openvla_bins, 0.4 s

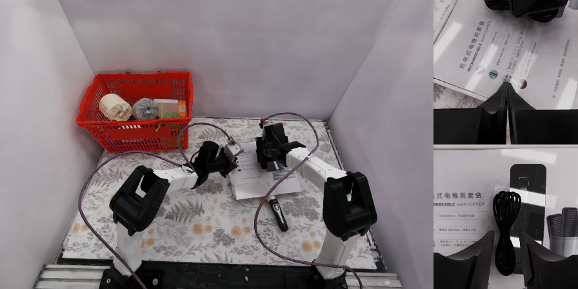R 196 50 943, -11 -4 99, 99 -9 11, 32. L 78 87 921, 79 -10 60, 48 71 -51, 0. Camera 858, 2 -62 -79

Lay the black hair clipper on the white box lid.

134 139 97 123 126 125 101 128 128 128 128 128 128 0
